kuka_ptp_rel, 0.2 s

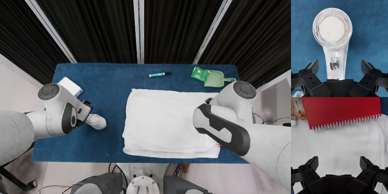R joints -2 -4 -5 -155 -1 151 40, 400 -300 114, 0 0 -100, -100 3 0, 85. L joints -2 2 13 -158 0 160 78, 383 324 72, 0 1 -100, -93 37 0, 85. Camera 186 -5 869, 38 1 -93, 5 -100 1

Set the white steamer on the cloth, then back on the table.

R: GRIP(84.7)
L: PTP_REL {A1 0.01, A2 -0.37, A3 0.02, A4 -0.07, A5 0.17, A6 -0.25, A7 -0.17}
L: GRIP(85.0)
